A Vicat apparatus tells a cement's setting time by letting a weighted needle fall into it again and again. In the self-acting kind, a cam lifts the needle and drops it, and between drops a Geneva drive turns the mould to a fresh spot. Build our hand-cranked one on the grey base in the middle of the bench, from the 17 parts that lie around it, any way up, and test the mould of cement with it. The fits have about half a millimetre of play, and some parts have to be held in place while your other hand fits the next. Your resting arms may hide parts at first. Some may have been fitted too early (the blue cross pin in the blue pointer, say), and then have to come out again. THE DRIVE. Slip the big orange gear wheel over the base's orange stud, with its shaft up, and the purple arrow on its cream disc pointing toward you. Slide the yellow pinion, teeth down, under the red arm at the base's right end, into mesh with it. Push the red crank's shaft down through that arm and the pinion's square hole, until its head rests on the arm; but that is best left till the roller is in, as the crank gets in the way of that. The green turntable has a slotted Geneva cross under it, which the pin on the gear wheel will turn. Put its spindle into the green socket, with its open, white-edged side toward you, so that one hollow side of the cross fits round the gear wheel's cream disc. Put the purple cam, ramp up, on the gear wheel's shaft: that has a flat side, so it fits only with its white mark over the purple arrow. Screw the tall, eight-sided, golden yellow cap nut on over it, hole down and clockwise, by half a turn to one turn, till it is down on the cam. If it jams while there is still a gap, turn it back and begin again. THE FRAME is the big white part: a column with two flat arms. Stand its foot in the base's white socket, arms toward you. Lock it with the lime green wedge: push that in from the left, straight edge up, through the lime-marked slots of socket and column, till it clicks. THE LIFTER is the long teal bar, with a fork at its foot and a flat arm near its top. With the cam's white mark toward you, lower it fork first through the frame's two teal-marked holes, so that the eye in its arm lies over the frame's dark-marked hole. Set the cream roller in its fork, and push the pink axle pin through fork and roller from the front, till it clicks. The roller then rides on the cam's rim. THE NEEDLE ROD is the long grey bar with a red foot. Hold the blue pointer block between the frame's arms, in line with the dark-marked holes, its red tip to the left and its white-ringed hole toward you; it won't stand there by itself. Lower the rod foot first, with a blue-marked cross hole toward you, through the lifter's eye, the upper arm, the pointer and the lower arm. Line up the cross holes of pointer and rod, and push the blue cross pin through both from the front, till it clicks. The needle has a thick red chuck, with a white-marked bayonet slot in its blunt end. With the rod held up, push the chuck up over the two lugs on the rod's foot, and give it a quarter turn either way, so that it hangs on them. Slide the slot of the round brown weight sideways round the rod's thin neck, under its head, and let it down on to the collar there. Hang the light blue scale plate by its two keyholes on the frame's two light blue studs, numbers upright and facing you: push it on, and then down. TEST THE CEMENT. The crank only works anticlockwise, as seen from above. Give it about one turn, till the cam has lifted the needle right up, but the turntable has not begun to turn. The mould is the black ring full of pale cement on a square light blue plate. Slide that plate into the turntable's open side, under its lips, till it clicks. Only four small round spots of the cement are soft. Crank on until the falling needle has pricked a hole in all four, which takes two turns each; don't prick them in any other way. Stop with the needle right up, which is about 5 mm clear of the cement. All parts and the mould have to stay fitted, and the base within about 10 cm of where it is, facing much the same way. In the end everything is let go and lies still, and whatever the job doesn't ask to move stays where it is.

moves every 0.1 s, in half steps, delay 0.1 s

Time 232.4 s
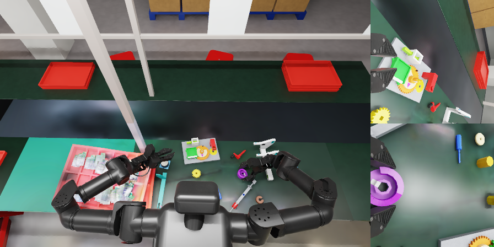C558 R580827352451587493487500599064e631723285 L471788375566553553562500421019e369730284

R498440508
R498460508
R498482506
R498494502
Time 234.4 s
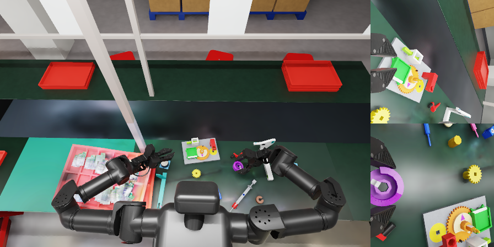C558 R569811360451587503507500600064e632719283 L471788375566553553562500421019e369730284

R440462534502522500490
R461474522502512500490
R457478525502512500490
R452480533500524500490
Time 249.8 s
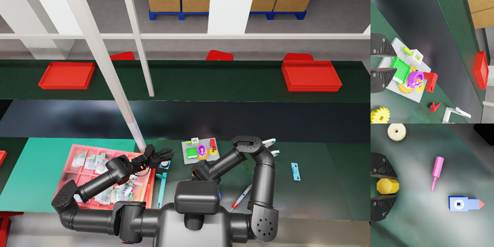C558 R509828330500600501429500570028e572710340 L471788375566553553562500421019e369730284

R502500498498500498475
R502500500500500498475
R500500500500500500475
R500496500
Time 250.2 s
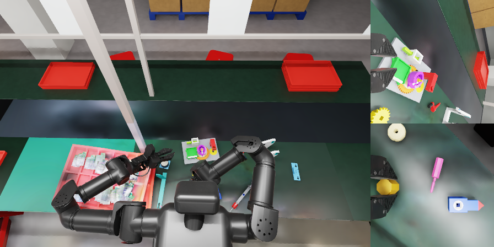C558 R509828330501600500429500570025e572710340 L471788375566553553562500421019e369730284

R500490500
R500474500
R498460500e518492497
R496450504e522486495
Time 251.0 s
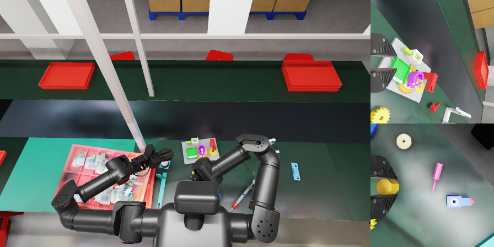C558 R509818330500600500428500570025e576705339 L471788375566553553562500421019e369730284

hold
R497492510
R493486520500496500490
R497480548502492500490
R506478566502490500490
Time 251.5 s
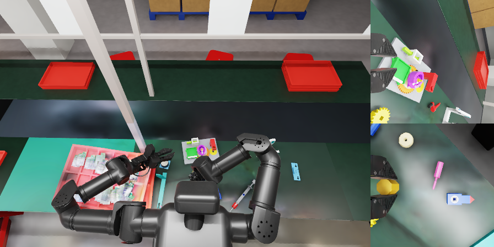C558 R508816331500600499428501569025e576703338 L471788375566553553562500421019e369730284

R510482560502494500490
R512484559502494500490
R512484565502490500490
R514484571502490498490e520496493
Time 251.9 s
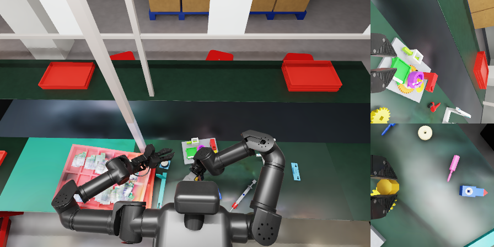C558 R509812344500600499422500562025e579697337 L471788375566553553562500421019e369730284

R514484571502490498490e518502495
R510484572500490502490
R512484567500490500490
R514484571502490500490
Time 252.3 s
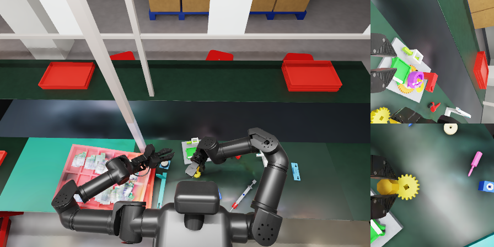C558 R511809357500600500417501555025e582696335 L471788375566553553562500421019e369730284

R514486571502488500490
R516486569502490498490
R516488569502490498490
R512492567500488500490e494524506
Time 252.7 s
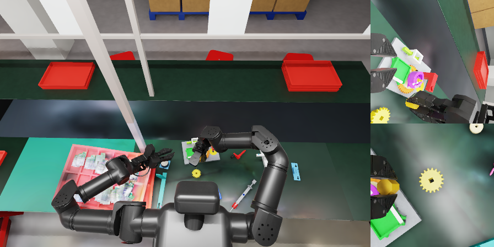C558 R514806370501600500413501549025e582696335 L471788375566553553562500421019e369730284

R512494561500490500490e494528506
R506496538500494502490
R506500532500492500490
R506504532500490500490
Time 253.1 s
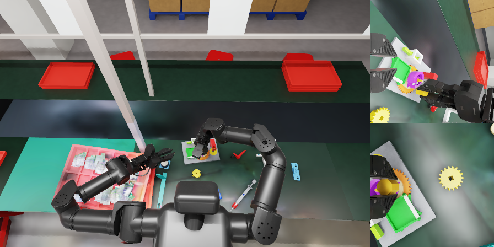C558 R516804381501600500409500541025e581701337 L471788375566553553562500421019e369730284

R506506532502492500490
R505506524500492500490
R503504518500494500490
R505502516500496500490
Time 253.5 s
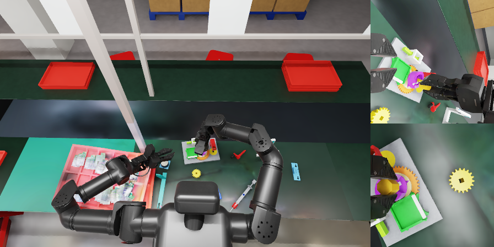C558 R517805387501600501406500535025e578703338 L471788375566553553562500421019e369730284

R503502514500494500490
R503502516
R503504514500496498490
R503502510
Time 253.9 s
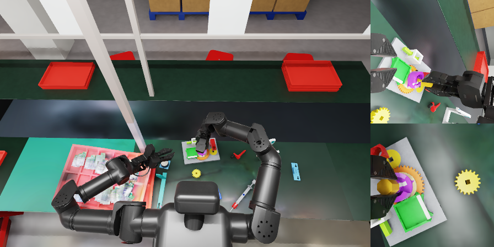C558 R518805389500600501406500533025e577704338 L471788375566553553562500421019e369730284

R498502506e500514502
Re504512500
hold
hold
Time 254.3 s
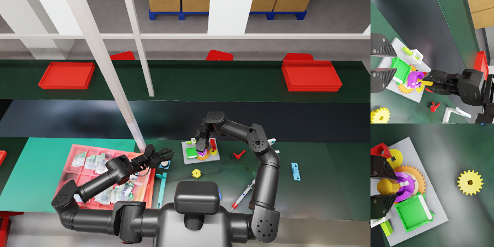C558 R518805391501600501405501531025e576706339 L471788375566553553562500421019e369730284

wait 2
Re488474501
Re468452500
R504498502e456442499
R506498504e450442497
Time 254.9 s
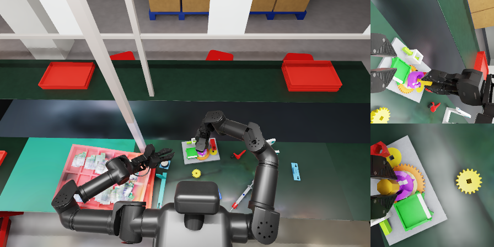C558 R518806390501600500405501531025e572701339 L471788375566553553562500421019e369730284

R504496504e440442496
R502492508e429440492
R507490512e421444489
R509490514e427454488
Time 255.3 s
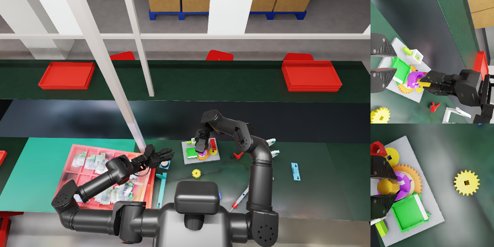C558 R517806389501600499405501530025e564694339 L471788375566553553562500421019e369730284

R509490515
R503490512
R496492508
R496494504
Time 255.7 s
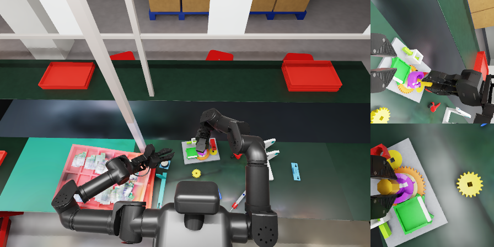C558 R519806390502600500405502531025e558690338 L471788375566553553562500421019e369730284

R502498504
hold
hold
hold
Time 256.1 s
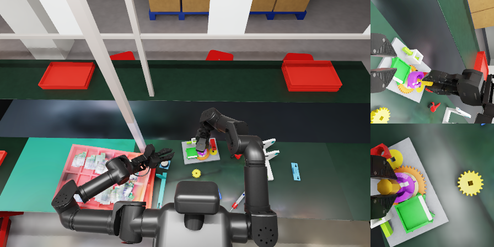C558 R519805391502600501405501531025e556689337 L471788375566553553562500421019e369730284

hold
hold
hold
R502504502500498502490
R504508502
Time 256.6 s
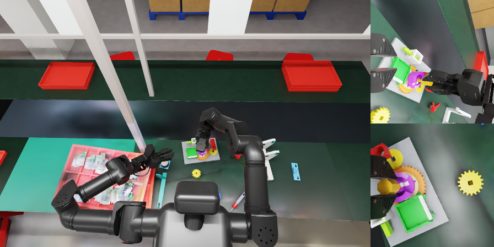C558 R518805391501600501405501531025e556689337 L471788375566553553562500421019e369730284

R506512500
R504514500e535524508
R502512500e541528508
R492512494496502504490
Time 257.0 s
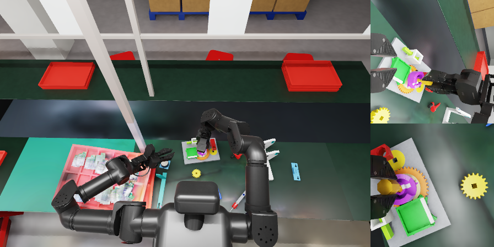C558 R520807392502600502405502530025e558691338 L471788375566553553562500421019e369730284

R494512492
R498512492
R498510492
R498510492
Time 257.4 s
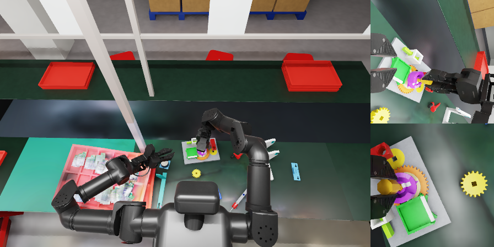C558 R519807392501600501405501531025e561693339 L471788375566553553562500421019e369730284

R498510492
R498510492
R498510492
R498510492
R498510492
R498510492
R498510492
R498510492
R498510492
R498506492
R498502492
R498498492
R498496492e534512502
R500494498e534512502
R494500496
R498502496
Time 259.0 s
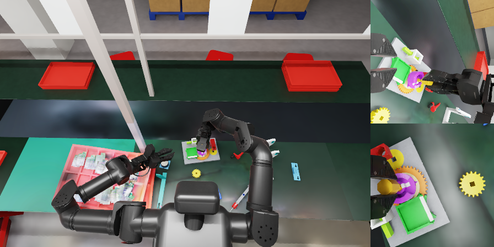C558 R519806391501600500405501531025e565695339 L471788375566553553562500421019e369730284

hold
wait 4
R500504500
R500508500
R500510500502500502490
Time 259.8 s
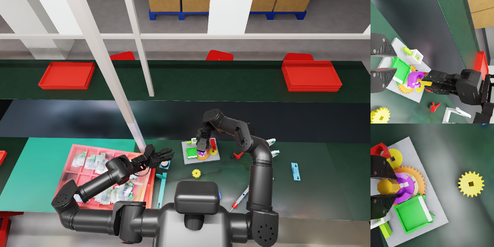C558 R519807391501600500405501531025e565695339 L471788375566553553562500421019e369730284

R498510502e524520503
R502506500e522520503
R494502498
hold
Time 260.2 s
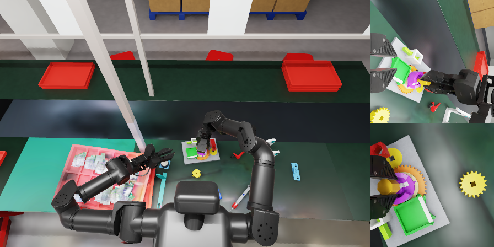C558 R519808391500600501405500531025e568698339 L471788375566553553562500421019e369730284

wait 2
R500504500
R500508500
R500510500
R500512500e512524503
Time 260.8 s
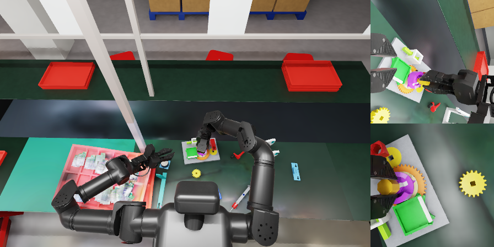C558 R519809391500600501405500531025e568698339 L471788375566553553562500421019e369730284

R500508500e512522501
hold
hold
hold
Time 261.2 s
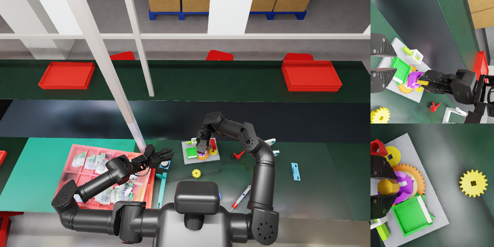C558 R519810391500600501405499531025e570701339 L471788375566553553562500421019e369730284

R502502500500516500490
R502504500500532500490
R502504500500538500490
R502506500500538500490
R502506500500538500490e518506497
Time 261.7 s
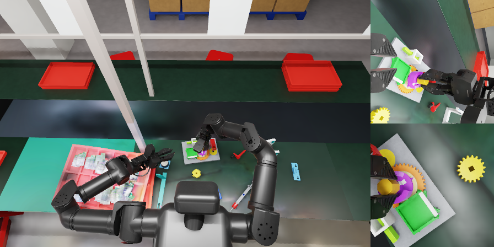C558 R519810391500600500412499548025e571699339 L471788375566553553562500421019e369730284

R502504500500538500490e518508497
R502504498500540500490
R502506498500538500490
R502504500500536500490
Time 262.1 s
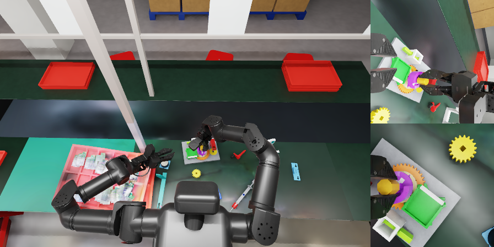C558 R519811391500600500433500574025e574699338 L471788375566553553562500421019e369730284

R502504500500538500490
R502506500502538500490
R502506500502538500490
R502504498500538498490
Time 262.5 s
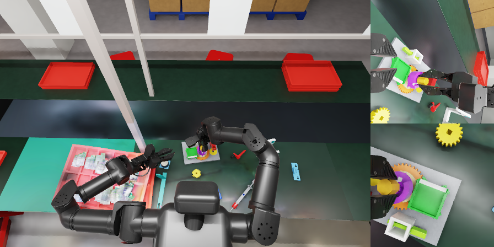C558 R519811391499600500456499590025e573699338 L471788375566553553562500421019e369730284

R502504498500538498490e498520504
R502504500500538500490e500524504
R502504498500540502490
R502504500500538500490
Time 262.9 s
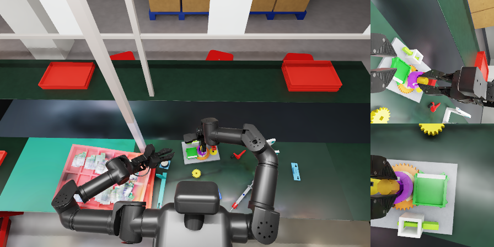C558 R519811391500600501483499599025e572702339 L471788375566553553562500421019e369730284

R502504500500538498490
R502504500500536500490
R502504500500534500490
R502504500500530500490
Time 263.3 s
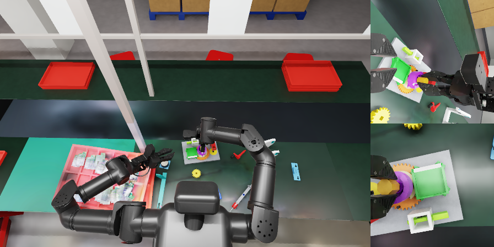C558 R519811390500600501511499599025e570705340 L471788375566553553562500421019e369730284

R502504500500526498490
R502504500500524500490
R502504500500522500490e494526502
R502504500498520500490
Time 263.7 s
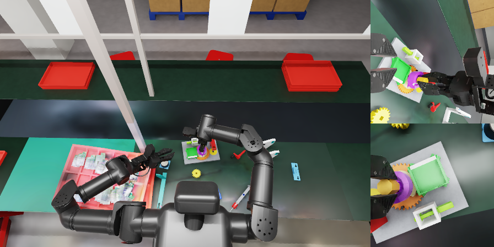C558 R519811390500600501529499596025e568709340 L471788375566553553562500421019e369730284

R502504500498520500490
R502504500500520500490
R502504500500520500490
R502504500500518498490
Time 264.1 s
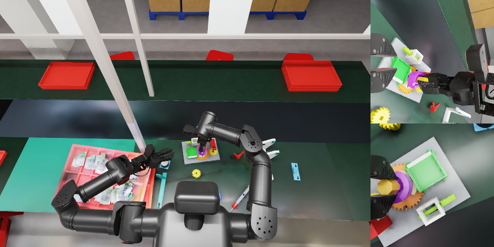C558 R519811390500600500542500591025e567712340 L471788375566553553562500421019e369730284

R502504500500518498490e486498501
R502504500500520500490e488494501
R502504502500518500490
R502504500500518498490
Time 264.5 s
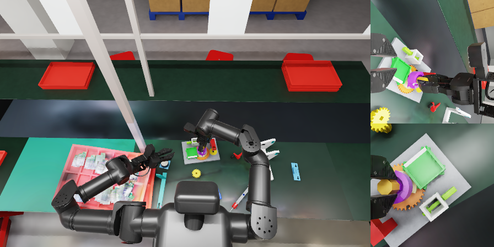C558 R519811390500600500555500584025e565713341 L471788375566553553562500421019e369730284

R502504500500518498490
R502504500500518500490
R502504500500518500490e494494500
R502504500500520500490e494488500
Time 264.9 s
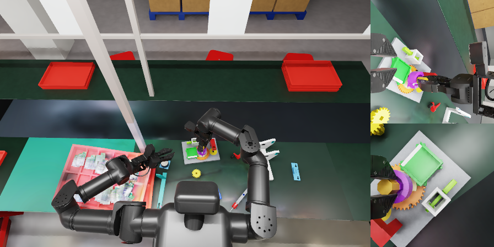C558 R519811390500600500565500576025e564715341 L471788375566553553562500421019e369730284

R504504502500518498490
R502504500500518498490
R502504500500518500490
R502504500500518500490
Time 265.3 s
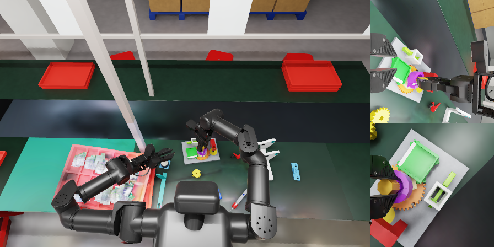C558 R519811390500600500574499567025e563714341 L471788375566553553562500421019e369730284

R502504500500520500490
R502504500500522500490e502498500
R502504500498524500490e504496500
R504506500500526498490
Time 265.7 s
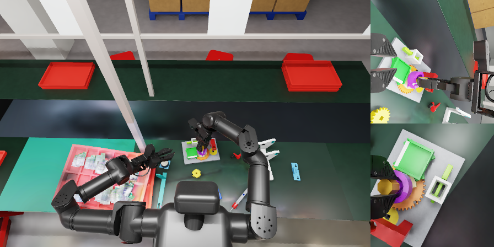C558 R519811390500600500584500554025e565715341 L471788375566553553562500421019e369730284

R504506500500528498490
R502506500500532500490
R502506500500534500490
R502506500500536500490
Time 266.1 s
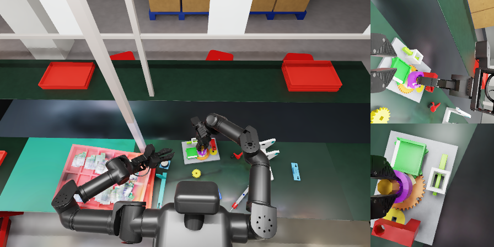C558 R519811390500600500594500534025e568716340 L471788375566553553562500421019e369730284

R502506500500538500490
R502506500500538500490
R502504500500540500490
R502504500500540500490
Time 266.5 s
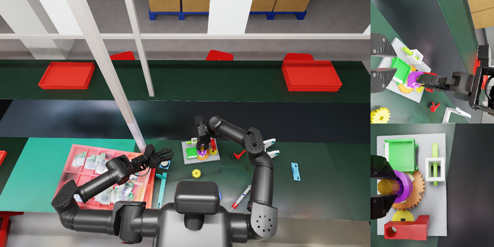C558 R519811390500600500600500507025e573718339 L471788375566553553562500421019e369730284

R502506500500538500490e525530490
R502504500500538500490e523536491
R500504500500540502490
R502504500500540500490
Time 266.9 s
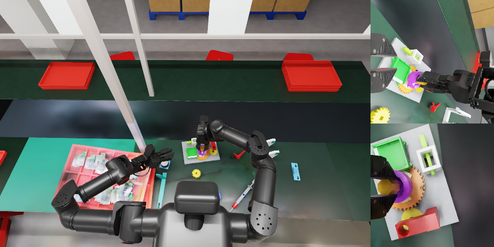C558 R519811390500600500598500479025e577722338 L471788375566553553562500421019e369730284

R502504500500540500490
R502504500500540500490
R502504500500538500490e508530492
R502504500500538500490e504534492
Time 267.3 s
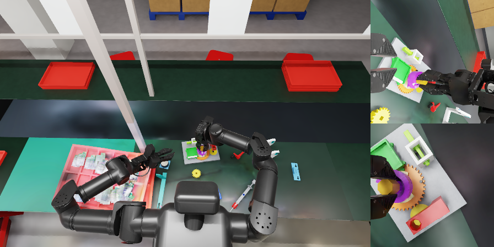C558 R518812390500600500588500452025e580725337 L471788375566553553562500421019e369730284

R500504500500540502490
R502504500500540500490
R502504500500538500490
R502504500500538500490
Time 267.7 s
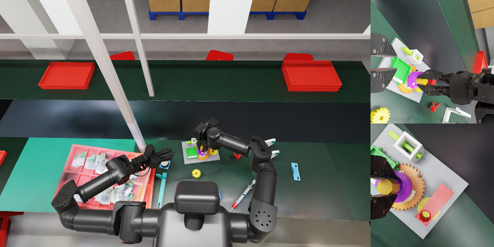C558 R518812390500600500570500429025e580729336 L471788375566553553562500421019e369730284

R502504500500540500490
R502502500500522498490e490520497
Re494516496
hold
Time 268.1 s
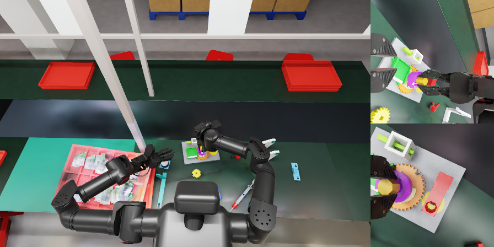C558 R518812390500600500555500416025e578732336 L471788375566553553562500421019e369730284

hold
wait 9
R502502500500502500514
R502502500500502500514
R502502500500500500512
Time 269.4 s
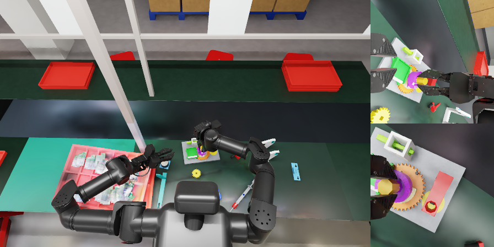C558 R519812390500600500554500416029e578733335 L471788375566553553562500421019e369730284

R498500502500500500506
hold
R496498500
hold
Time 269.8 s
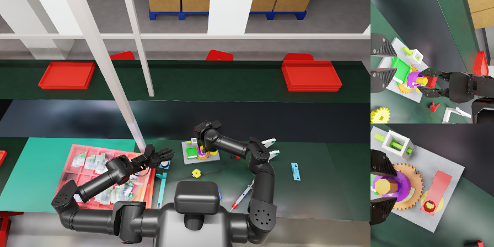C558 R519812390500600500554500416038e578733335 L471788375566553553562500421019e369730284

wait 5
R500490500 L502504508498504504500
R500480500 L507508514496506508500
R502454500502496502500 L516512533497512514500
R508434500504494500500 L525520545493516522500
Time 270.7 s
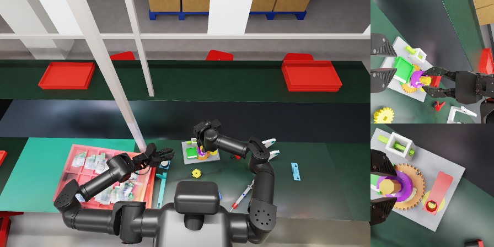C558 R518810390500600500554500416038e578732336 L472790376566556550560501420019e370733285

R522450499512484499500 L529518556493518524506
R532474494520472499500 L533516556492520527506
R541490488522470499500 L533522556490520529506
R539492486522468499500 L535522554492520527500
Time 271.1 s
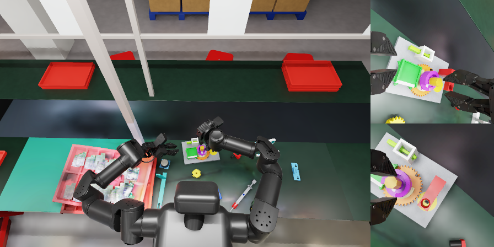C558 R523801389500599510566508425038e588727333 L478797386559573535545506411024e383747304

R539492486520468497500 L531528552492520529500
R539492486520470497500e564470466 L529532550490520531500
R539492486522470499500e566466462 L529530552490520529500
R543490485522468497500 L527530552490520529500
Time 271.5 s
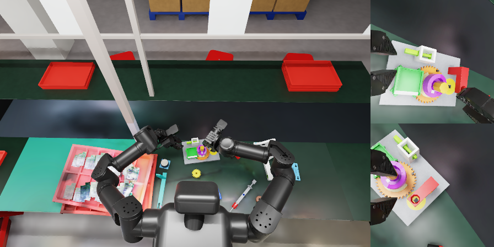C558 R529799387496597526581518444038e602724326 L485803397546586521529507405026e400745324

R541490484522468497500 L525532553490520531500
R539492484522470497500 L525532553490520533500
R541492484520470497500 L512520533493510520500
R539492484520470499500 L497506514498502506500
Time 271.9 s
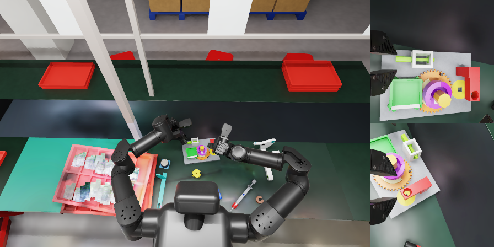C558 R537796385490591540592524469038e614720316 L491809406530595508514504401026e418737338

R541492486520470499500 L492502504
R541494484520470497500
R541492484520470497500
R539492482520470499500
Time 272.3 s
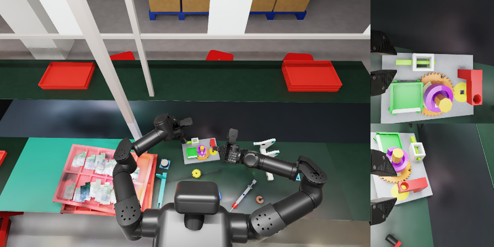C558 R544794382480584551597525496038e624718302 L490810407529595508514504401026e421736339

R541492486520472499500
R543494483520472497500
R541494484520472497500
R541494484520472499500
